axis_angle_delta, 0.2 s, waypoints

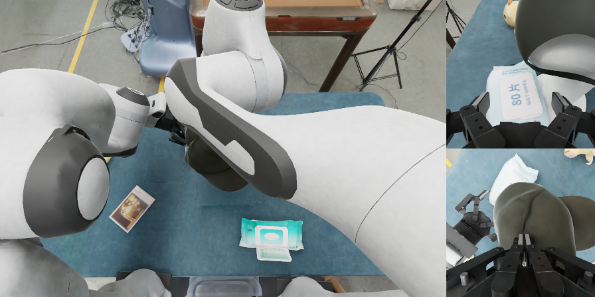R 451 45 319, -1 17 -98, -65 -75 -13, 1. L 527 112 116, 6 -77 -64, -100 -7 -1, 81. Camera 130 -7 862, 40 3 -92, 4 -100 -1

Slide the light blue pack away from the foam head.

right position: -0.1 0.0 -0.6; rotation: -0.05 0.77 0.63 0.4; gripper: 0.0
left position: 0.0 -0.7 -1.3; rotation: 0.61 0.77 -0.20 0.1
